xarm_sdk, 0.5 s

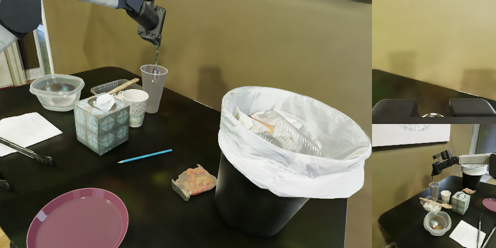R 658 82 265, 85 30 -43, 34 -94 3, 8. Camera 55 -490 474, 71 46 -53, 62 -77 15
arm.set_servo_cartesian([658.3, 82.4, 265.2, 175.9, -64.4, 23.7])
arm.set_gripper_position(90)

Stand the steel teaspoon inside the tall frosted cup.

arm.set_servo_cartesian([664.0, 84.0, 180.5, 178.8, -59.7, 22.6])
arm.set_gripper_position(0)
